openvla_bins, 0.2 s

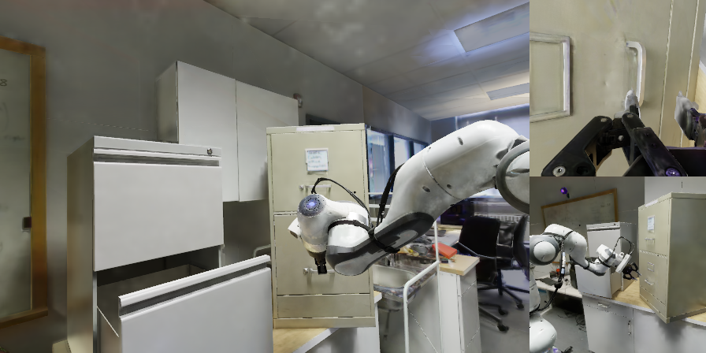R 195 303 887, 21 67 72, 4 72 -69, 33. Camera 542, -4 -100 4

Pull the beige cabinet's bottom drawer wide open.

130 129 133 125 133 127 108
